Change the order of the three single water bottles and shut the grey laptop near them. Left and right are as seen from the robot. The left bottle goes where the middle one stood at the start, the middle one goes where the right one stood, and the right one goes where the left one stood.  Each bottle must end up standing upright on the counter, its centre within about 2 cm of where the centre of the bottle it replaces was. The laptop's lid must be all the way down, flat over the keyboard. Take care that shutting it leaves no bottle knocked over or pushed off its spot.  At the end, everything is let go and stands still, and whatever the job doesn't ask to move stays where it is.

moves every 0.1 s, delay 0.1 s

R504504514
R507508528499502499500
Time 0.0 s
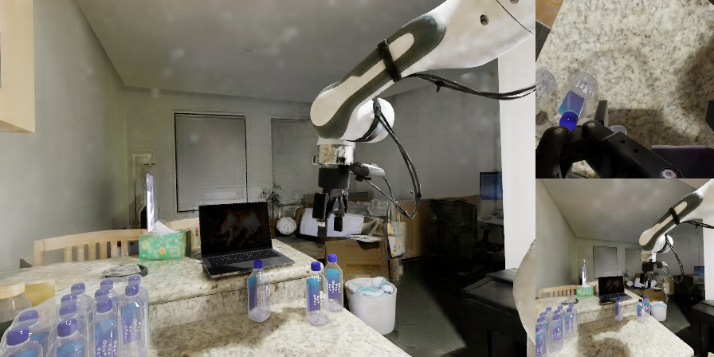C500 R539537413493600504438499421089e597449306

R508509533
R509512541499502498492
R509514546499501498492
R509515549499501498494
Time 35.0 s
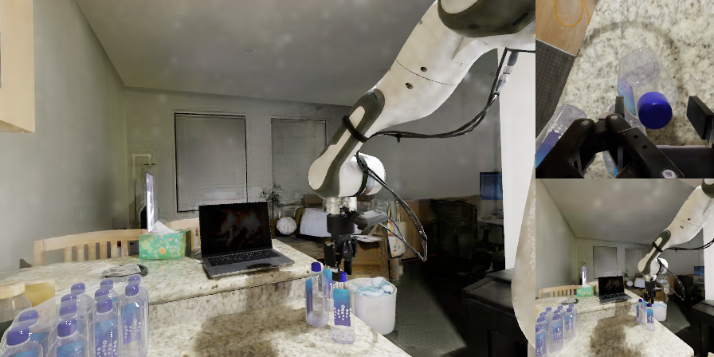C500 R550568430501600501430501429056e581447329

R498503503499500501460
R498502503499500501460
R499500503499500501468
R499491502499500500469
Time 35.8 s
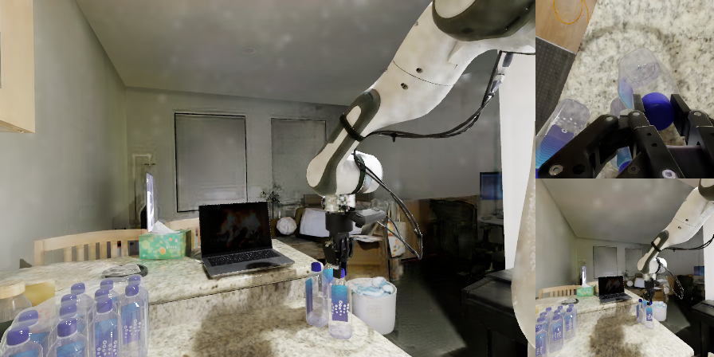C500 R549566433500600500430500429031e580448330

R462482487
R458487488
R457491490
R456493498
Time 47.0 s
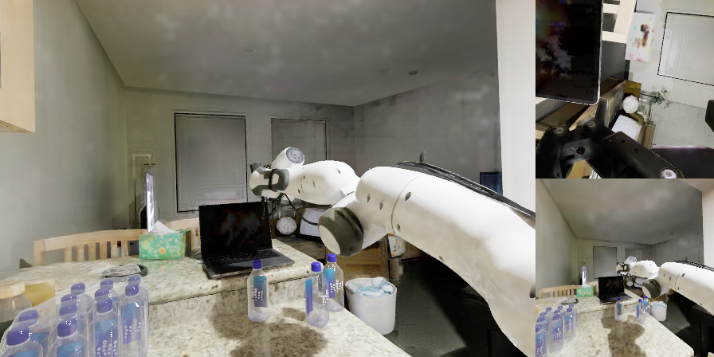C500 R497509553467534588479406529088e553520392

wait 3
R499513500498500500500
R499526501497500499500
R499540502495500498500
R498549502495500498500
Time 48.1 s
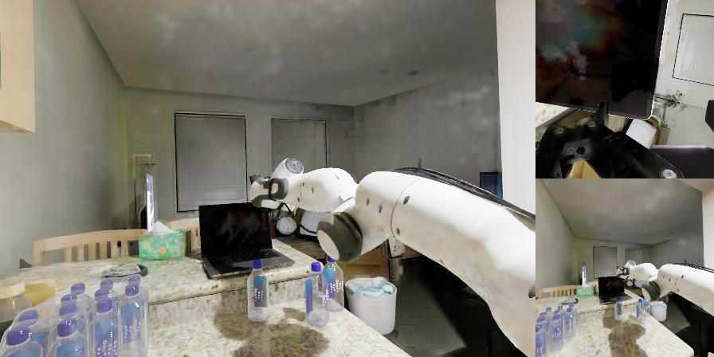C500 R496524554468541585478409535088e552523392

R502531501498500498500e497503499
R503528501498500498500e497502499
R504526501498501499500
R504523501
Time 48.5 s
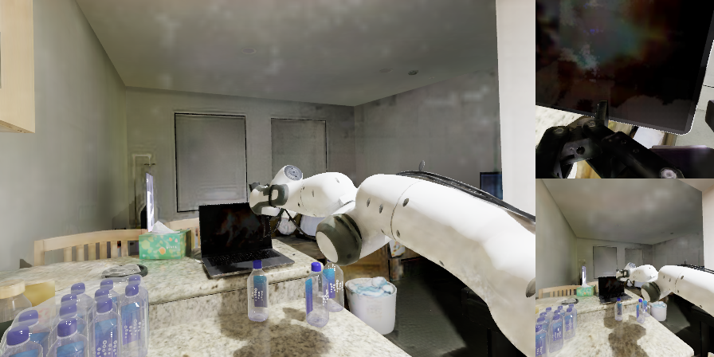C500 R496533553468545583477411539088e552525392

R504523501499501499500
R503517501
R503517501
R503517501
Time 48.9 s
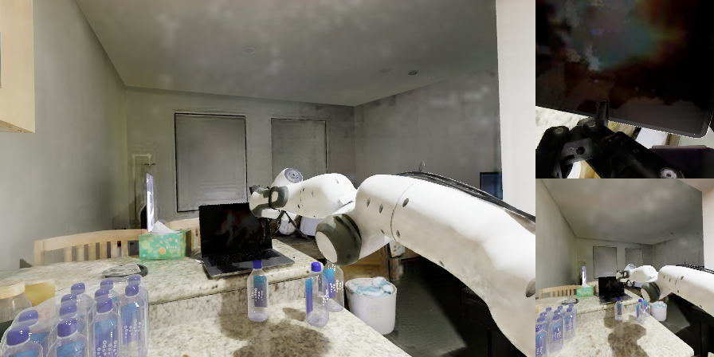C500 R496536553468545583477411540089e552525392

R503517501e499503500
R505516495498500498500e487473492
R508515489496500498500
R511514481493500496500
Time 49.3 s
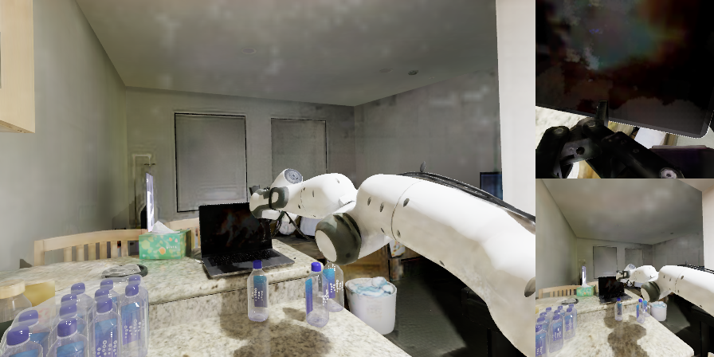C500 R496536554468544584477411538089e551523392

R514513473491501495500
R518513464489500492500
R523513457488499491500
R531516453489495486500
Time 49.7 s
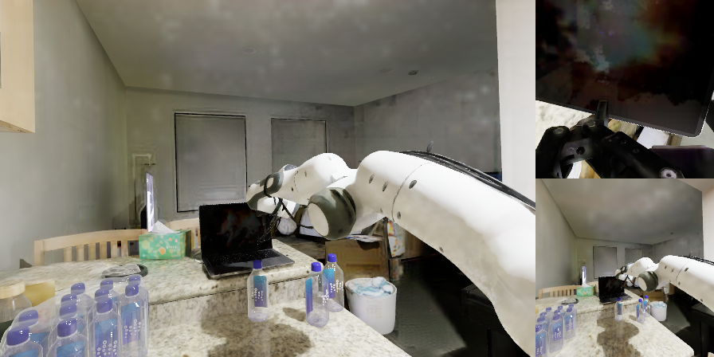C500 R496534549468548582473413541089e547509388

R539520450489493481500
R542523448490490478500
R539519447491487477500
R536513448492485477500
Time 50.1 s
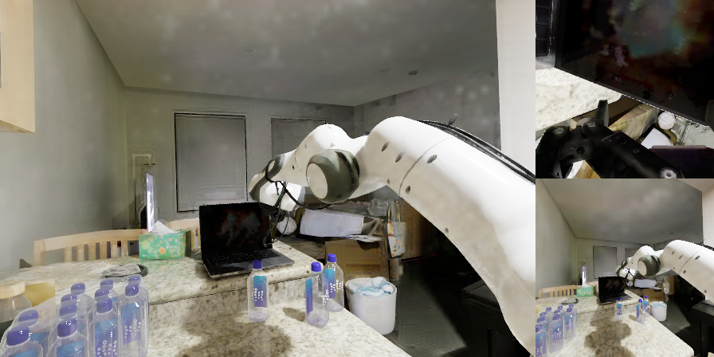C500 R502537540472559576456422544089e547492381

R535510450492484477500
R533509453493484478500
R532510456493483479500
R531512459494483479500
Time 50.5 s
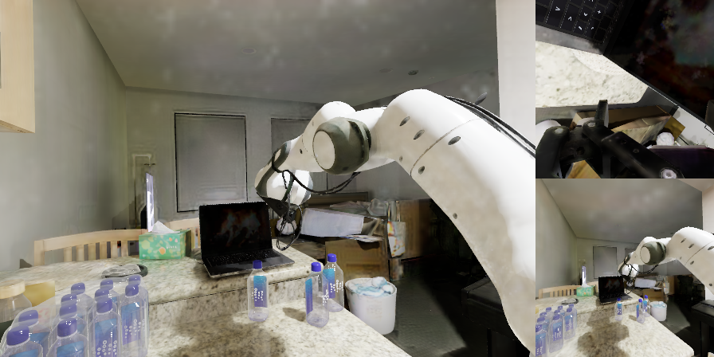C500 R508540529474570567434437540089e550481375

R531514462494482480500
R530515465494482480500
R528515468494481481500
R527515472495481482500
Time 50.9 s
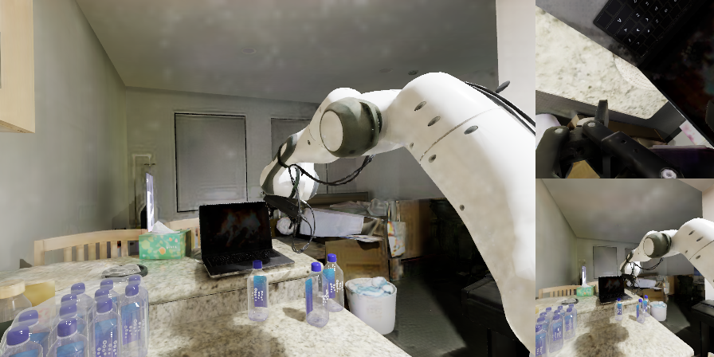C500 R513546519478579557416455530088e552474370

R527515475495480482500
R526517478495480483500
R524518480494479484500
R521520483494479485500
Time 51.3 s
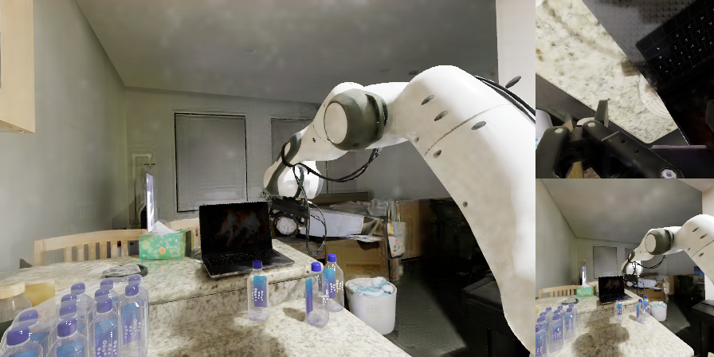C500 R517552512482586548405472514088e554472369

R518521486494478486500
R516523489494478487500
R514525493494478487500
R513528499494477487500
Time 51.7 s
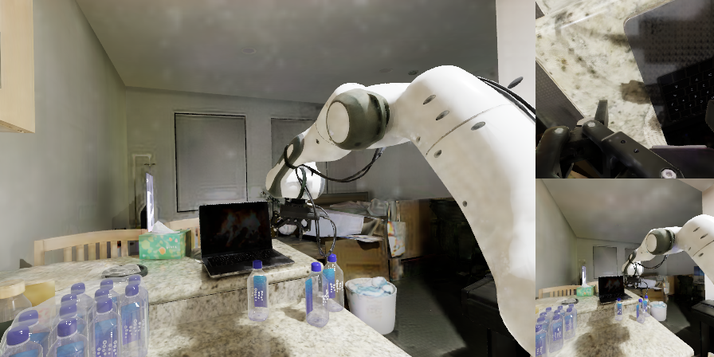C500 R520559506486592537401487494088e555472370

R510531504494477488500
R508533509494480490500
R508533512494483492500
R507526514496488494500
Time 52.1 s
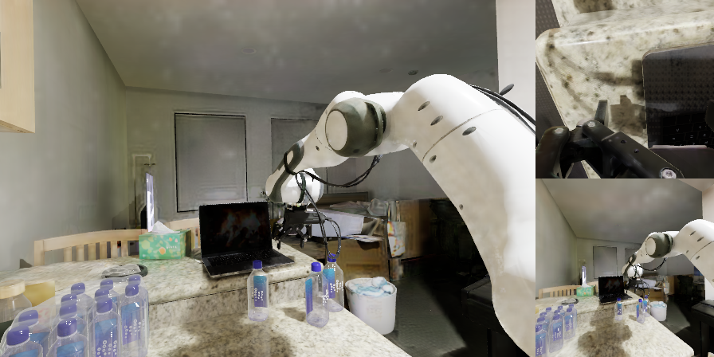C500 R521569502490596525404497473088e555476373

R507522515498493496500
R507518514500496498500
R506516513
R507513512
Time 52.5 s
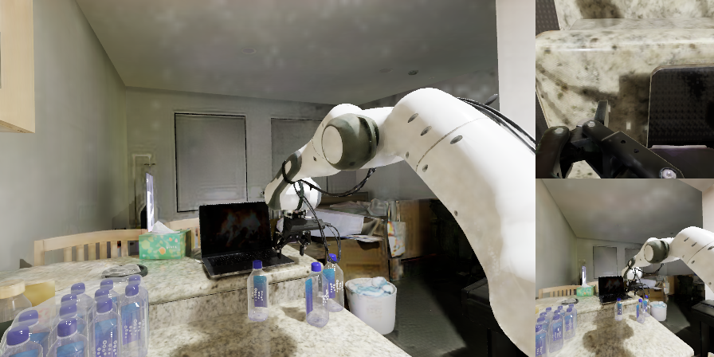C500 R521577502492598521406499467088e554481377

R507507512
R507506513
R507508512
R507511512
R507514512
R507516512
R507516512
R507516512
R507516512
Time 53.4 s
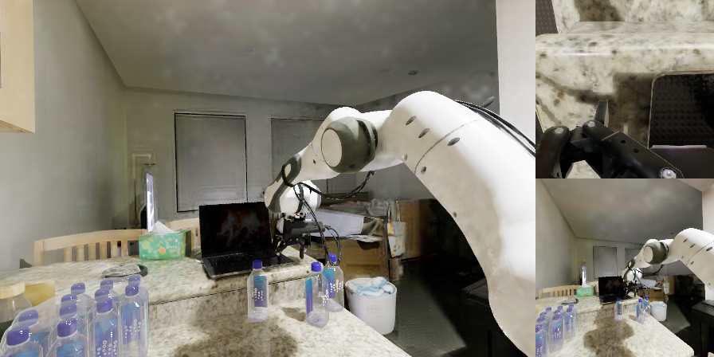C500 R521579502492598520406499466089e554482378

R507516512
R507516512
R507516512
R507516512
R507516512
R507496512
R507477512
R505458515504503504500
R504441515504506507500
R503439515504512512500
R500445514504516516500
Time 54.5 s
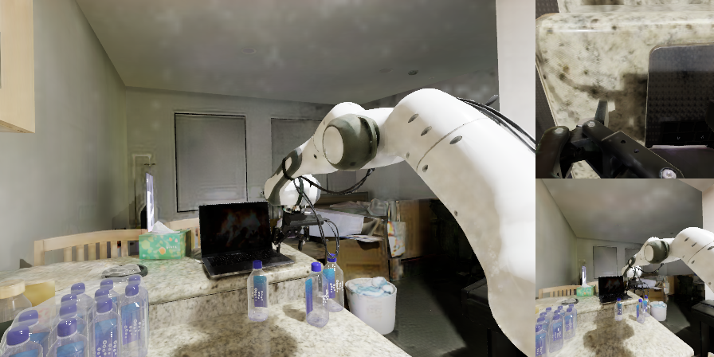C500 R520569506490597524405498468088e555480377

R497457513504518519500
R495467514504519520500
R494474515505520520500
R495478515506520520500
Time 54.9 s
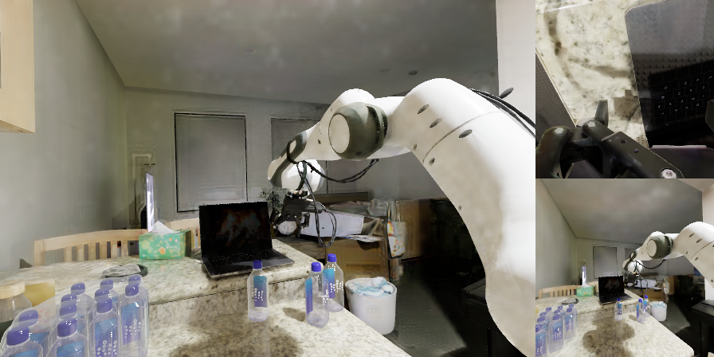C500 R518555509479593530403484483088e557476375

R496480514506520521500
R497480513506521521500
R499479513506521521500
R500479512506521520500
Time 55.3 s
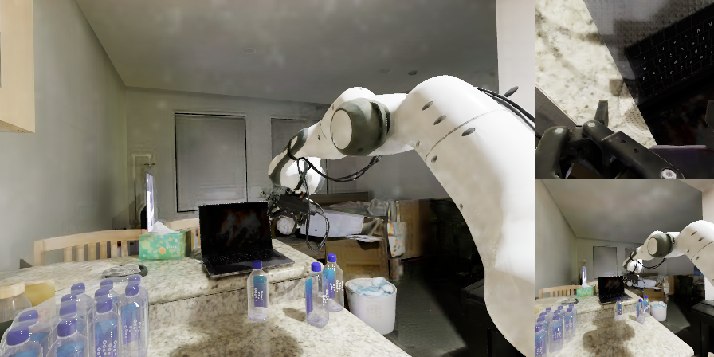C500 R513550514469586540406466500088e558475374

R501478512506521520500
R502479511506521520500
R503479512505521520500
R504479512505521520500
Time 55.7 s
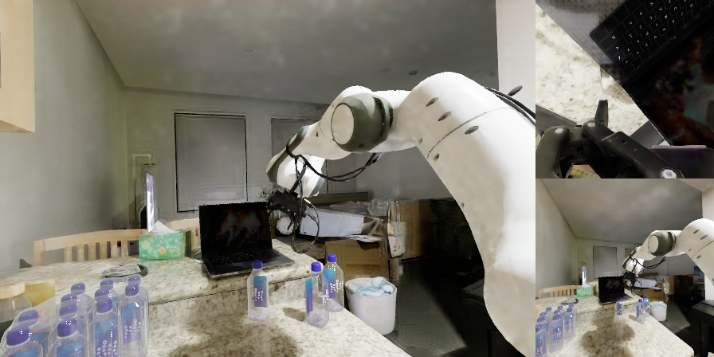C500 R509545518461577551415449514088e558474373

R505479512505521520500
R505479512505521520500
R506480513505521520500
R506480514505522519500
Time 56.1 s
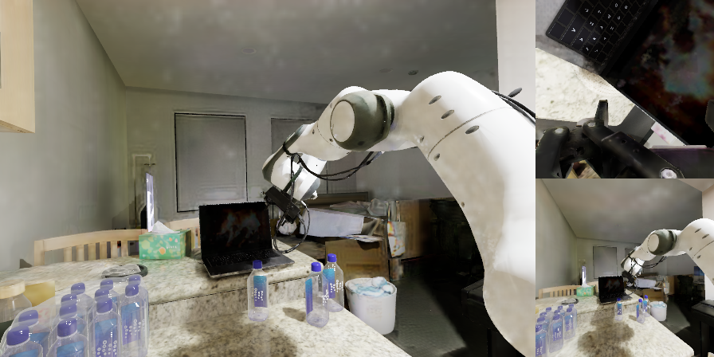C500 R505539522458566562431432525088e557474372

R506481517505522519500
R506483521505522519500
R503485527505522519500
R501486534505522519500
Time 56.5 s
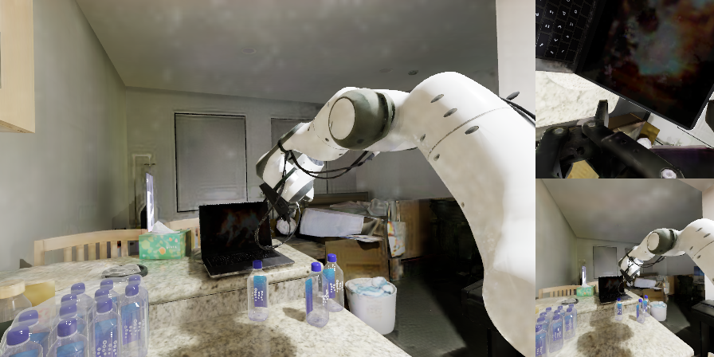C500 R503532524459555572450420532088e555475372

R498489544505521518500
R496491552505519516500
R498494549505516512500
R497497549505511507500
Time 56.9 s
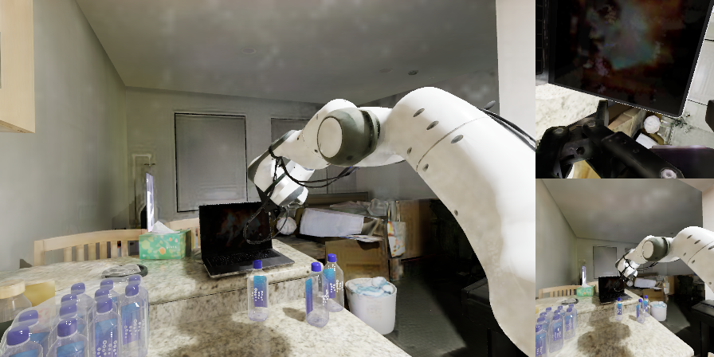C500 R499528532463547580470412538088e550482376

R496499545505507503500
R496500542504504501500
R497499537504503500500
R498499529503502500500
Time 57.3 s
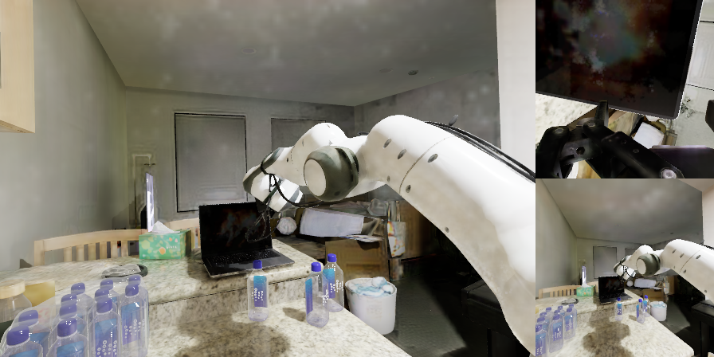C500 R497528542467544583477411538088e545495381

R497498524503501500500
R497498521503501500500
R498498519
R499499518
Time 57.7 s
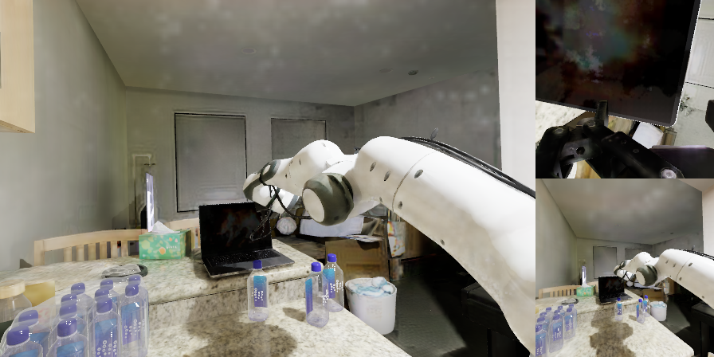C500 R496528548467544584477410538088e545505385

R499500517
R499500516
R499500514
R499501510
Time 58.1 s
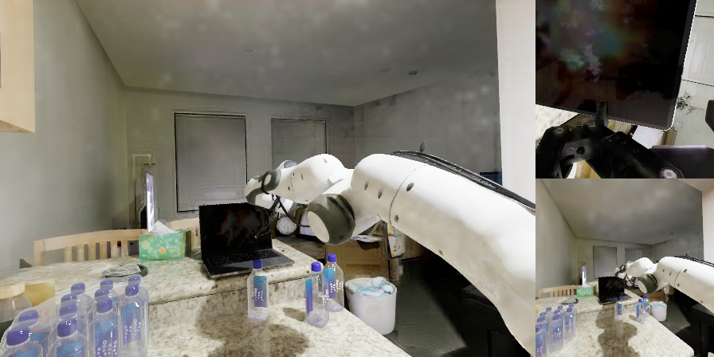C500 R495528552468544584477410538088e547514389

R498502506503499500500
R497502503
R496500501
R498499501
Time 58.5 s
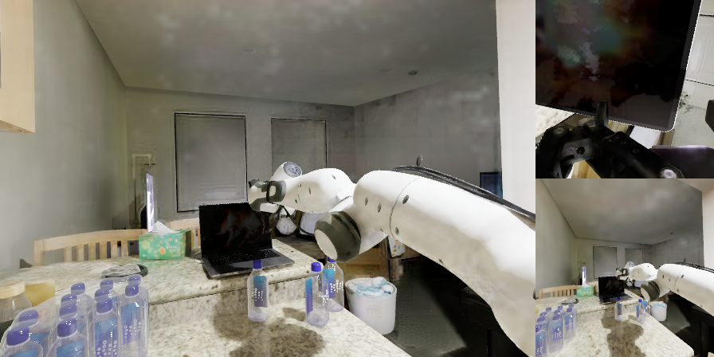C500 R496529553469543585477410537088e551522392

R499497501
R500497501
R499498500
hold
